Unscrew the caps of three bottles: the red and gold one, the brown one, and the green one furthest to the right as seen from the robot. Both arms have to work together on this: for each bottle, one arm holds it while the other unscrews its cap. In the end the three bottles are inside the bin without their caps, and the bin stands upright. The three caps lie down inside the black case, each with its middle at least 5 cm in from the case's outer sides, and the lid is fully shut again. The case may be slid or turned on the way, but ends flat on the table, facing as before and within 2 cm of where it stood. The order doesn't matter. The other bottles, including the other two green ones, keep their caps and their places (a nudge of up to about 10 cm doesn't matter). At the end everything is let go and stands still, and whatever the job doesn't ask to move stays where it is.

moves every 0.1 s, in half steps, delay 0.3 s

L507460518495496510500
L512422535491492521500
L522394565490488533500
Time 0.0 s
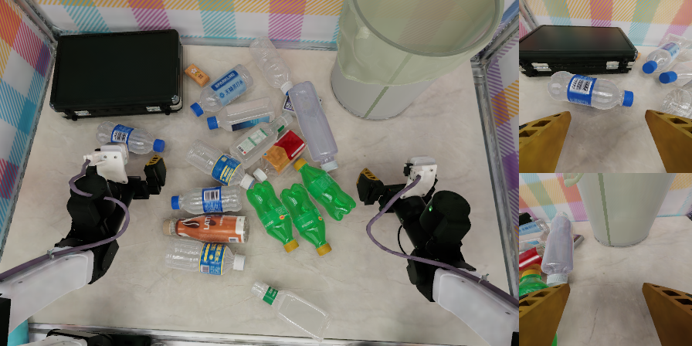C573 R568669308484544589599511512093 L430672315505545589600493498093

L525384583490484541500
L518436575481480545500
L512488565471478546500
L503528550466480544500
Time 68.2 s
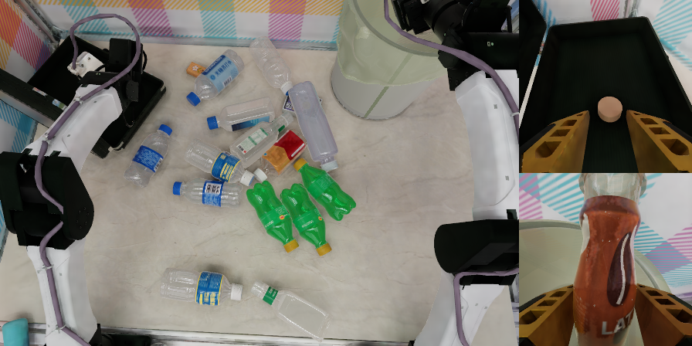C573 R572617377501542591584451522077 L403679358438568539554502584045

R500518500494500500500 L500494504
R500516500 L520474493504506500500
R500512500 L539452482504512502500
R500508500 L539448482506512502500
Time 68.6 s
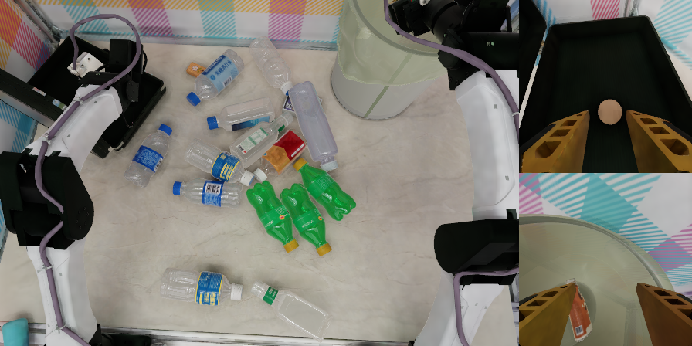C573 R572618377501544590584451523078 L403679358438568538554503584045

R500506500 L551418485510516503500
R500504500 L565402488514518503500
L556414493514516503500
R500472494508500500500 L560416495514522499500
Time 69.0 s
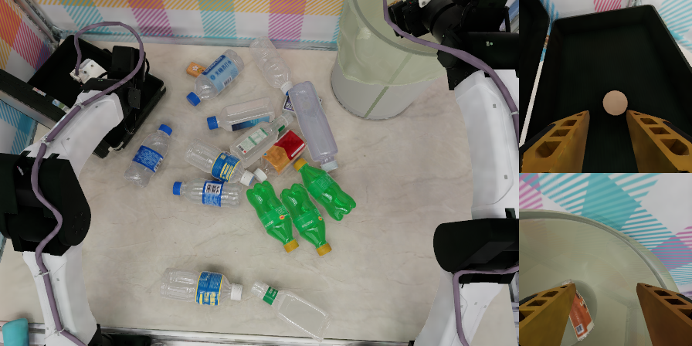C573 R572619377501545589584452523078 L406679354438569538557506582045

R499442490514500499500 L560422491512526497500
R499424486520500499500 L557428487508526496500
R501388480528500500500 L568430492509534489500
R499360474534500500500 L576434498509540483500
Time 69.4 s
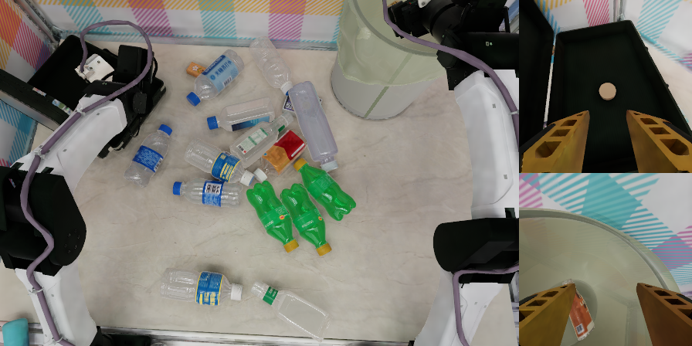C573 R572620377501546589584452524078 L413671350441567545564505577045

R499356474536500500500 L562450501507534484500
R498342470538500500500 L560454505507532484500
R484346457534498504500 L564456502507534484506
R469350442531498508500 L574454492507540484506
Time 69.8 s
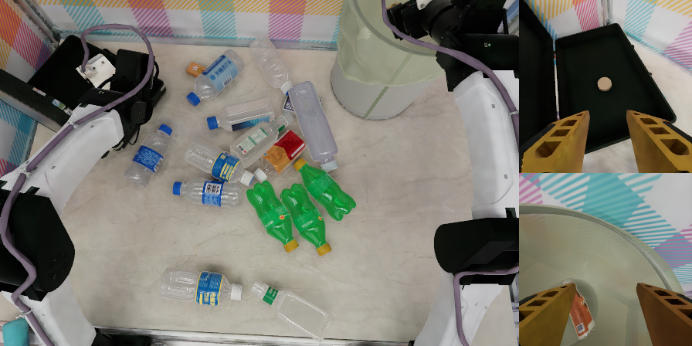C573 R572616376501542591584451522078 L419664347449569552574504567045

R458356434527496513500 L578446492509544481500
R463372446525496509500 L566446500511534483500
R456392438519496513500 L564444502513534483500
R452420427509496516500 L568450498511538485500
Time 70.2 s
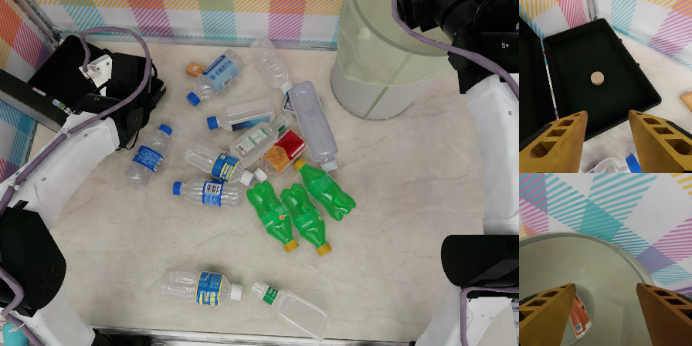C573 R570607372500538592586452520078 L424663344458572556582503558051

R441432413501494518500 L576450490511542483500
R450428425505494516500 L568448496511536485500
R455438418501496514500 L570444496515538485506
R459458410495496514500 L570444492515540485506
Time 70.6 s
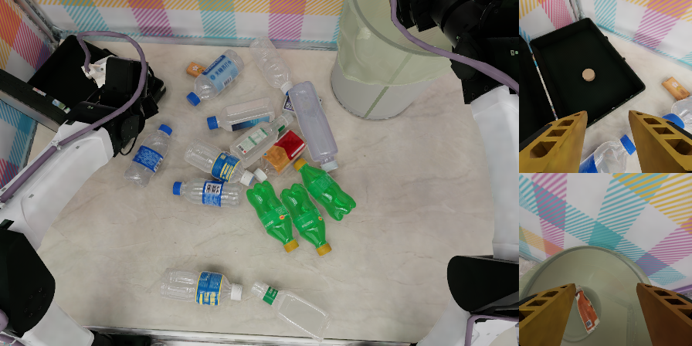C573 R563601365495538593588457522078 L428661342468573560588500547051

R454474400487496515500 L575446484513544485500
R463470416491496513500 L568444492515538485500
R463480418489496511500 L570442492517538485500
R467498418484496509500 L571442488517540485500
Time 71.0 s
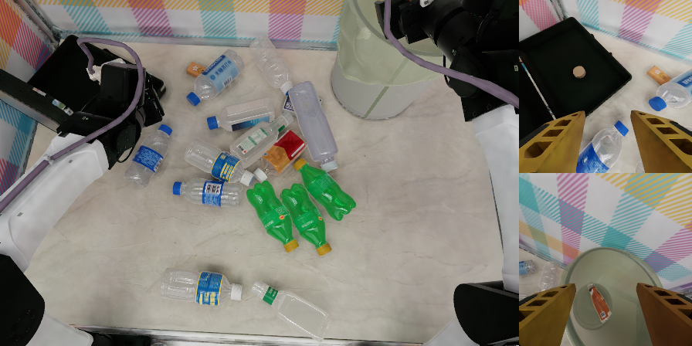C573 R556600355491542590590465526078 L433658339479574564594497535056

R461518412478494507500 L577442482517544485500
R468506426484494505500 L569442488517538485500
R472512431482494503500 L569440486519540485505
R474520435480494501500 L573440482519542487505
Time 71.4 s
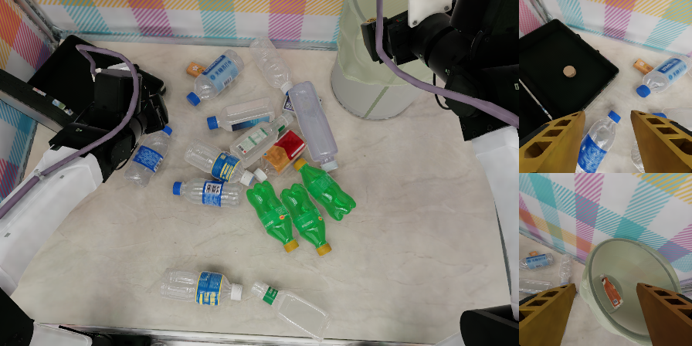C573 R550604346487551585591471531078 L438655335490573568597494521056

R472536433476494499500 L577440474519546487500
R470546430472492496500 L580434469523550487500
R474550429470492494500 L580432467525552485500
R480546433472492494500 L578434468525550487500
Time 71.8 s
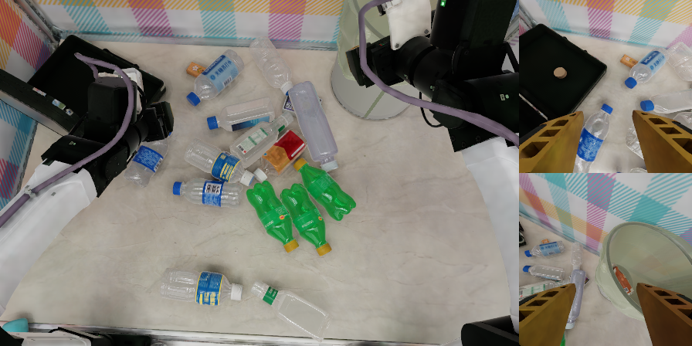C573 R546612340485562577590476537078 L443653331500572570599492508060

R484552431469492492500 L580432467525550487500
R484560427465490492500 L582432463527552486500
R484558429467490492500 L576434462527550486500
R486564427465488490500 L574434458527552486506
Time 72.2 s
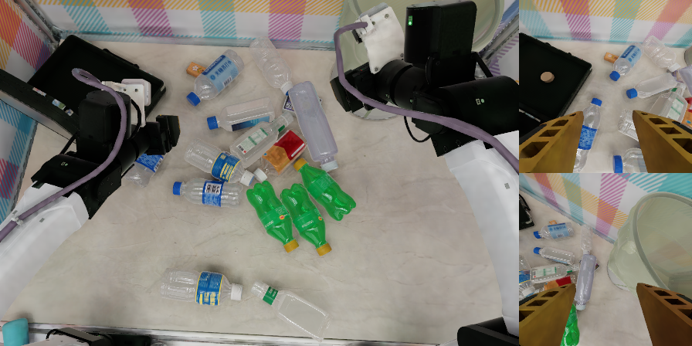C573 R542622333484574566588480544078 L449649325514568572599490490060

R486570423463488488500 L576432456529552486506
R486564425463488488500 L574434456529550486500
R488566421461486488500 L575434452531552488500
R491570414459486486500 L575432448533554488500
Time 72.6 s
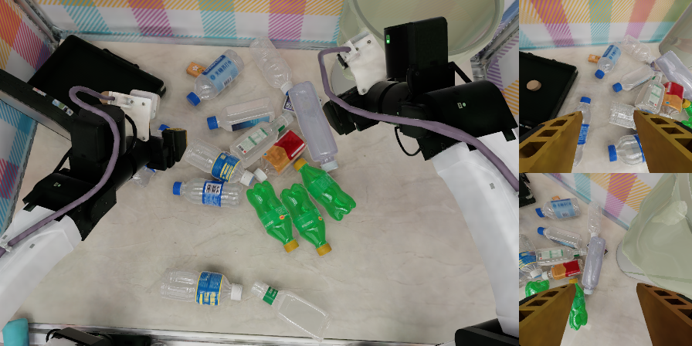C573 R540631325486584553585484549078 L454646319528563572595490472066

R493570418459486486500 L569434450531550488500
R495572412455486487496 L567434444533550488505
R495570406455484485500 L567434440535552488505
R497560410459486486500 L563438444531548488500
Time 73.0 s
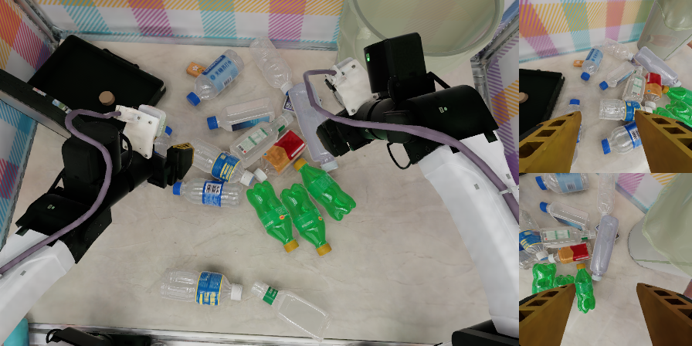C573 R538639317488591539583488555078 L460644311541558570589492455066

R499556408457484486500 L563436442533548488500
R503548412459486486500 L559438445533548488500
R505544414461486488500 L555442443531546488500
R505538420463488490500 L551444453527540488500
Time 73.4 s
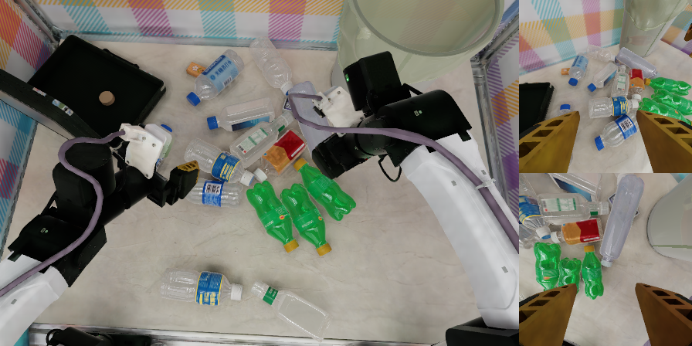C573 R537647308492597523580493560075 L464641304553551568580496441070

R504524436471490492500 L550446455527538486500
R503516450480490495500 L546450455525536487500
R502510458484492497500 L542452458525534489500
R502508462486492497500 L540448462523532489500
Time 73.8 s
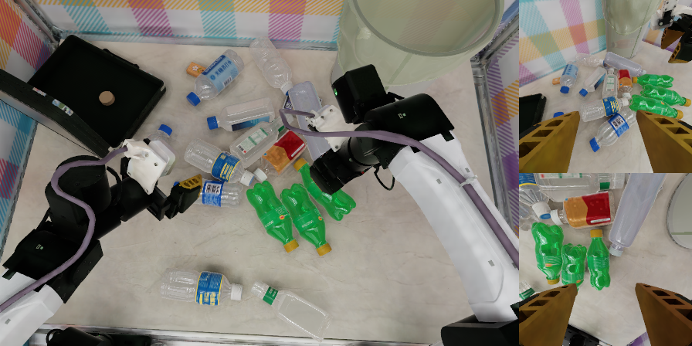C573 R537651301495599512578496562075 L467639299561546564572500431070

R502506464486492497500 L540448464523530489500
R502506464486492497500 L538452462521530489500
R502506468488494499500 L536454462521528489500
R503504476492496500500 L534456464521528489500
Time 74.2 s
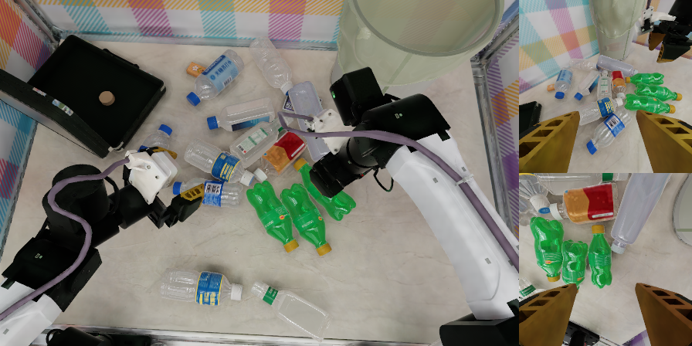C573 R537652300496599510578497563075 L469638295566543561567503426070

R501500486 L532456470519524489500
R498492496 L531456474517522489500
R498490500 L531456478515520489500
R498490502 L529458478513520487500
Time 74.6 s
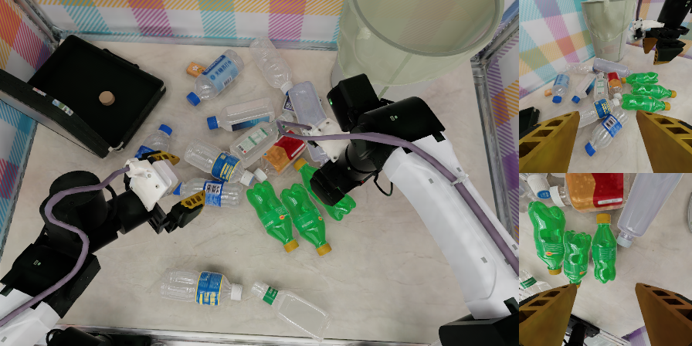C573 R537654296497600503576500565075 L470638293569541560563506423070

R498490502 L529458478513518487500
R500490502 L527458478513518489500
R500490504 L523464483511516489500
R500490504 L515476487508512494500
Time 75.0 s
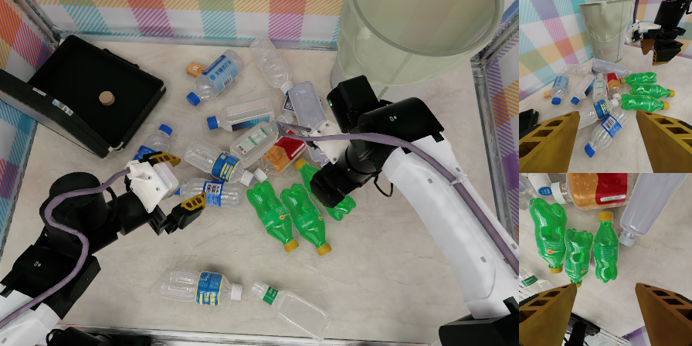C573 R537654296497600503576501565075 L471637292571539559562507422070

R500490502 L510488493504506496500
R500492504 L504496496
R500494504
hold
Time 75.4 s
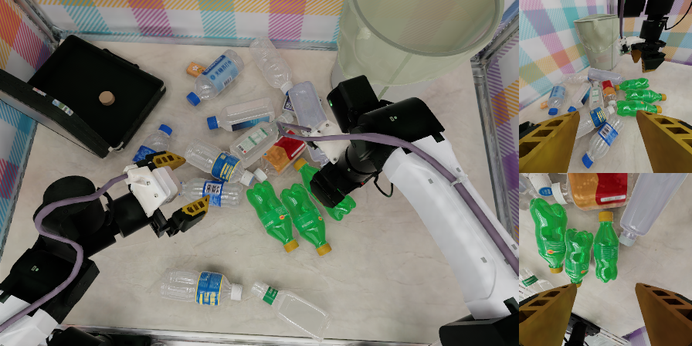C573 R537654296497600503576501565075 L473632290576533556557508418070

L498504502
L498504502
L498504502
L498504502
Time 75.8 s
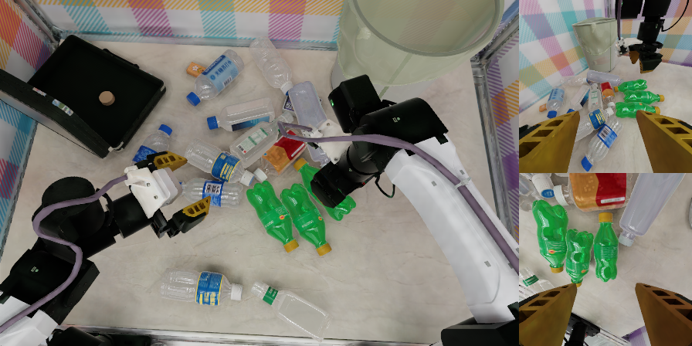C573 R537653296496600504576500565075 L474632290577532556556508418070

L498504502
L498504502
L498504502
L498504502
R500530502 L498504502
R500560500 L498504502
R502578498 L498504502
R500586502
R497586510506500502500
R495580512508500502500
R493572514508500504500
R493572516508500504500
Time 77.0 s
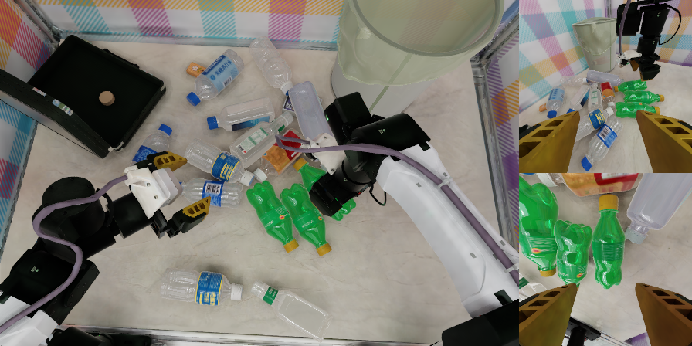C573 R538666293498600500576501565075 L474632290577532555556508418070

R493572514
R495576512
R495580510
R494588508
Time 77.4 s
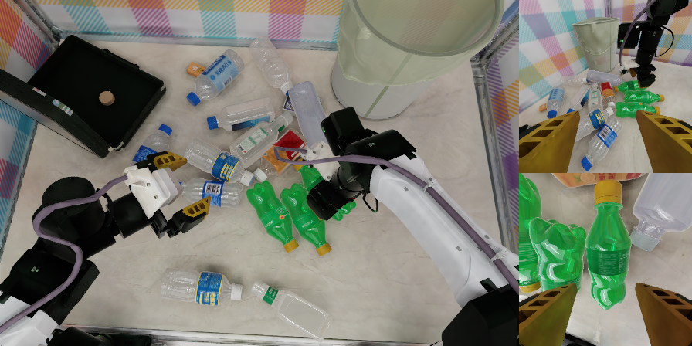C573 R538674294497600503576500565075 L474632290577532556556509418070

R496576502
R498558498
R500542498496500498494
R500538496494500498494
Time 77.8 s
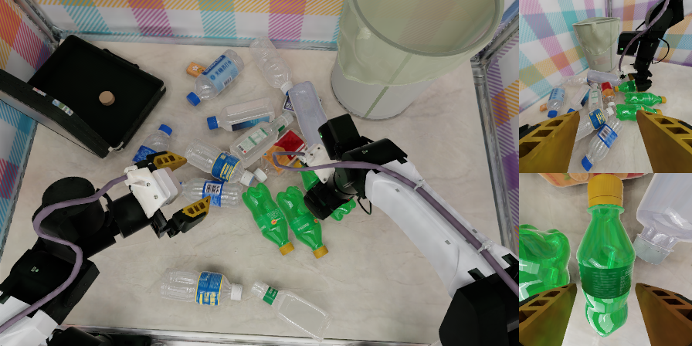C573 R537681295496600506576499565075 L474632290576533556556509418070

R500538492494500498488
R502538492494500498488
R502532492494500498488
R502524492494500498488
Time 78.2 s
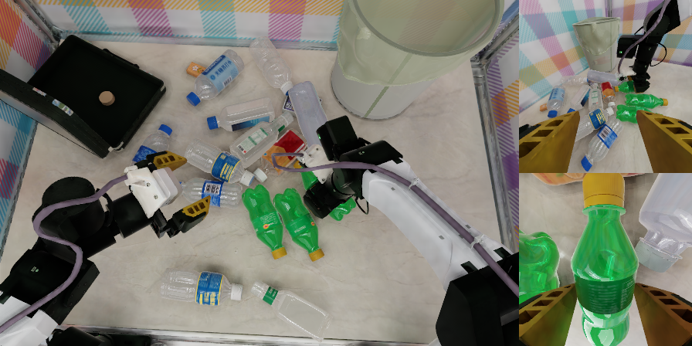C573 R537682296496600506576499565065 L474632290576533556556509418070

R502524492494500498488
R502522492494500498488
R502522492494500498494
R502524492494500498494
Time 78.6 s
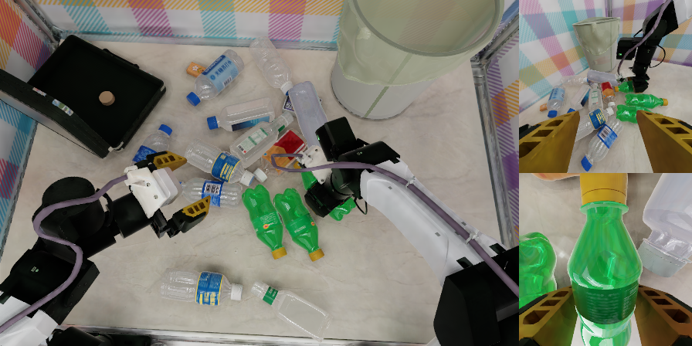C573 R537683296496600506576499565058 L474632290576533556556509418070

R502524492494500498494
R502522492494500498504
R502522492
R502522492
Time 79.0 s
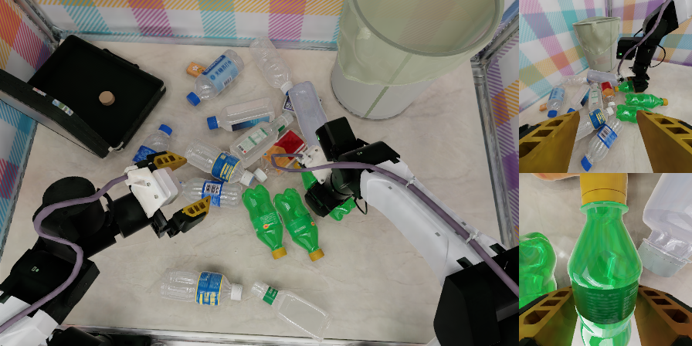C573 R537683296496600506576499565058 L474632290576533556556508418070

R502494492
R504462492
R502448492
R500424494496498498500
R499406490498494500500
R501406486498494500500
R491404484500480504500
R483400485504466508500
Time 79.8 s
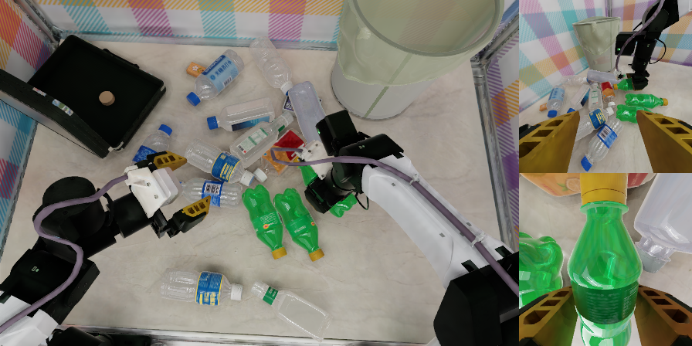C573 R536677298496600506576499565058 L474632290576533556556508418070

R473404489509454512500
R469412490511448513500
R467424490511446515500
R465432490511444515500
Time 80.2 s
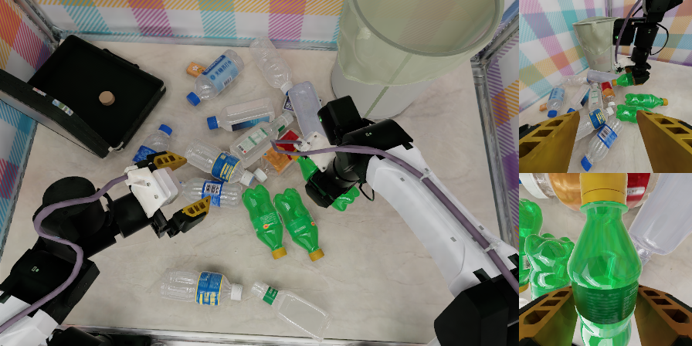C573 R534668299492600506568501573058 L474632290576533556556508418070

R463436492513444515500
R462438494515442515500
R460442494515442517500
R462444496517444517500
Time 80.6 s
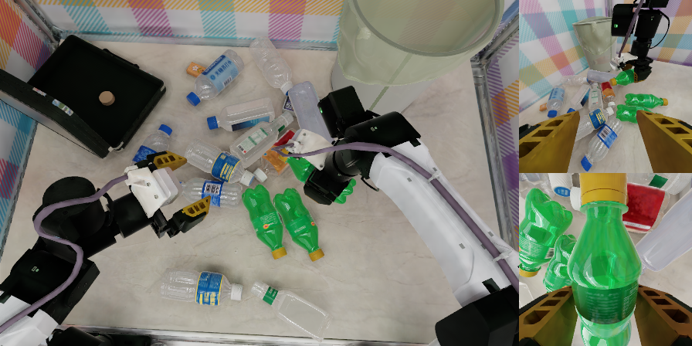C573 R530663300484599507548501588058 L474632290576533556556508418070

R462446496519444517500
R460448496519444515500
R458446500523444517500
R456444502525444517500
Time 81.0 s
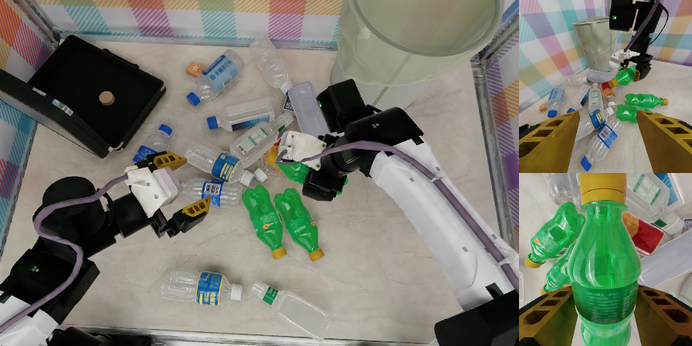C573 R524659300475597508521498598058 L474632290576533556556508418070

R460450502523450517500 L521502485500510500500
R464452502521458515500 L537504474500516498500
R468454502519464513500 L548504467500520498500
R472458504517470513500 L548502467502520498500
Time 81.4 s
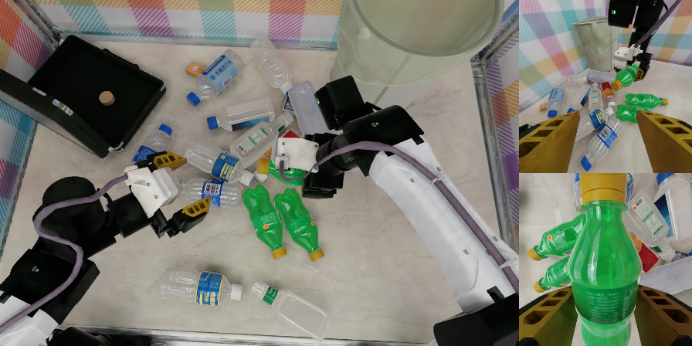C573 R521657300469595508500492600058 L474632290576533556556508418070

R476460503515478511500 L535494478504516496500
R474460503517474513500 L521490487506510496500
R470458506519470513500 L514486493506508496500
R466454508521468515500 L512484493506508496500
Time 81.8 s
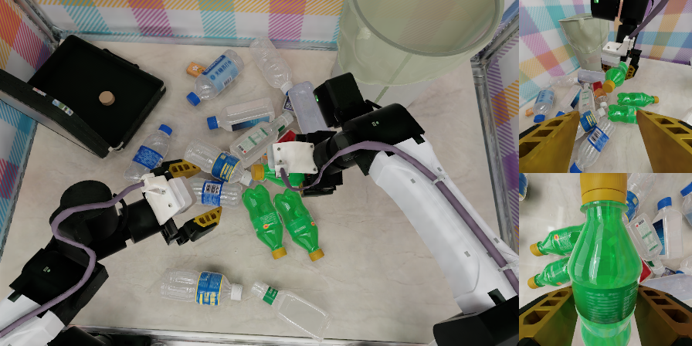C573 R518655300464593508487487598058 L480635285580535548549507413070

R470456508519474513500 L514482493506508496500
R472460506519476513500 L512482493506508496500
R472462506519476513500 L512482495506506496500
R470460506519472513500 L510484497506506496500
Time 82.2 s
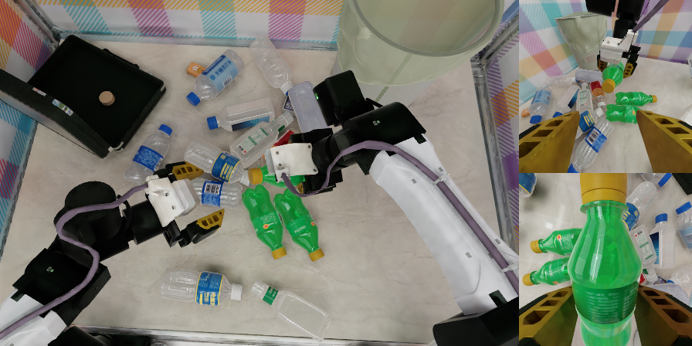C573 R516653300460591508476481595058 L480635285580535548549507413070

R470460506519472513500 L506486498506504496500
R474462505517478511500 L504490500
R478468503513486509500 L502494500
R482472503508492508500
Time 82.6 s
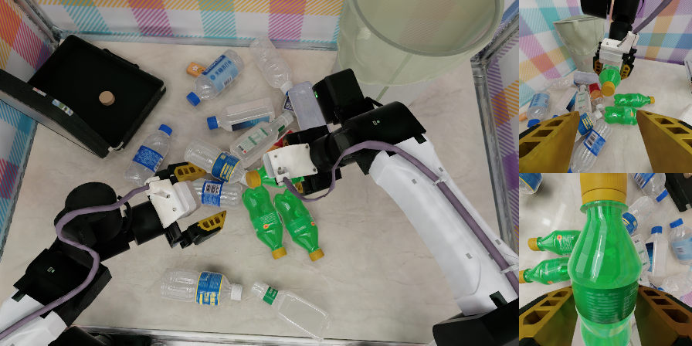C573 R514651301457590509467476591058 L481634285582533547547507412070

R482472503508494508500
R484472503508494508500
R484472503508494508500
R486474505506496508500
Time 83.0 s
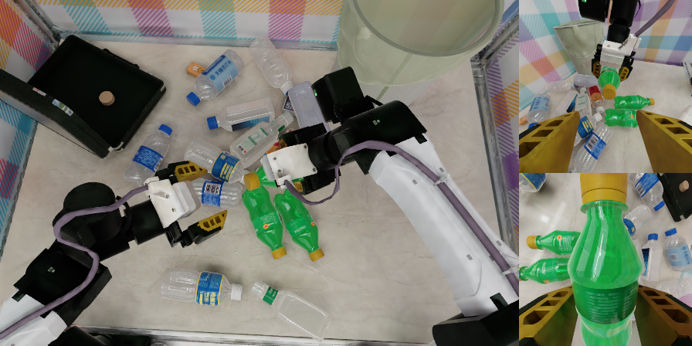C573 R513650301456589509464474589058 L482633285583532547547508412070

R492480502504498506500
R496486502
R500492498
R502494500
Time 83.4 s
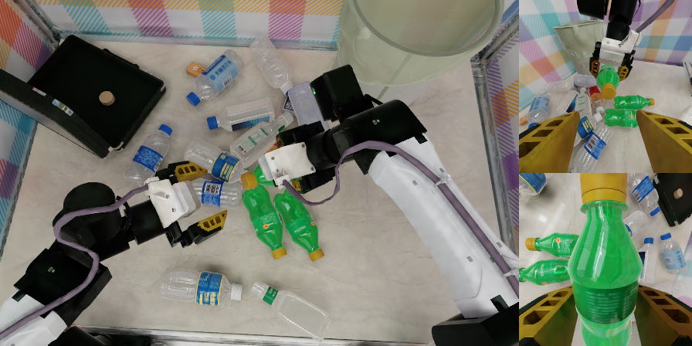C573 R512648301453588510463470588058 L482633285583532546546508412070

R502496498
R502496498
R502496500
R502496500
R502496500
R502496500
R502496500
R502496500
R502496498
R502496498
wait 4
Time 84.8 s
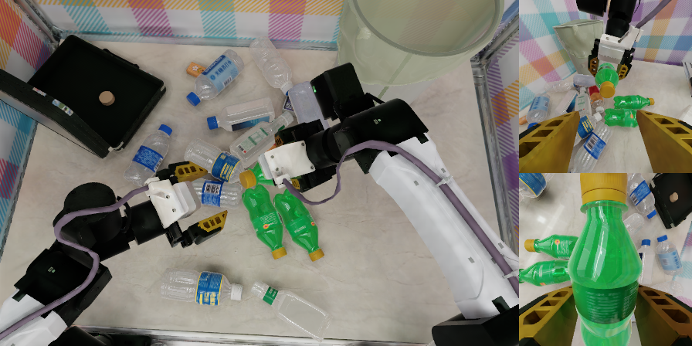C573 R511648301452587510463470588058 L482633285583532546546508412070

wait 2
L521504513
L539510522
L540510526
L534502532
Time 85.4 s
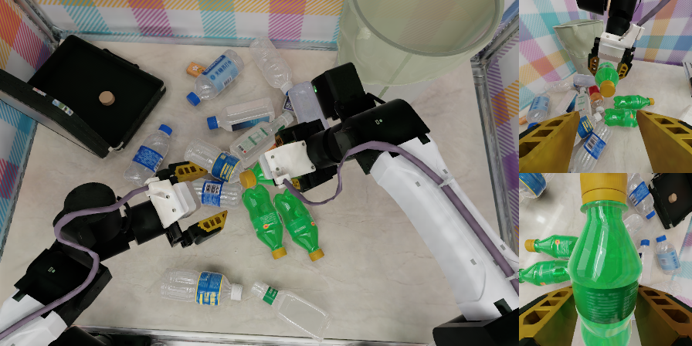C573 R511647301452587510463469588058 L482633284583532546546508412070

L530484536504492498500
L532478538506492496500
L528476536506494496500
L522476535506492496500
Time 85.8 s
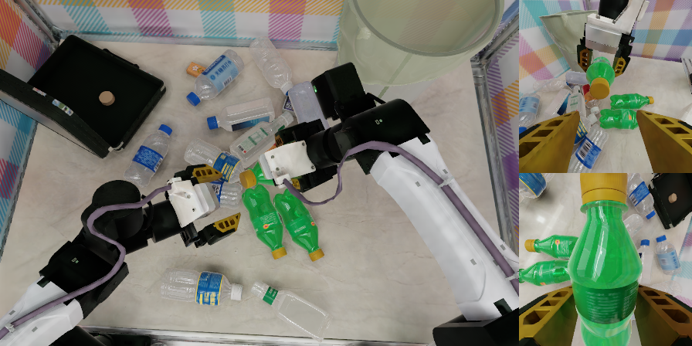C573 R511647301452587510463469588058 L488639285583535543544507410070

L520478533506492496500
L520478529506494494500
L520480529504494494500
L520480531504494494500
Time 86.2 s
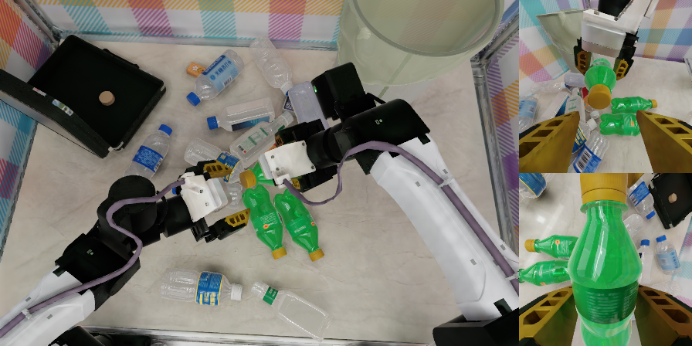C573 R511647301452587510463469588058 L492639287583535544544508411070

L520478529504496496500
L515476525504496496500
L509474524504494496500
L507476520504494496500
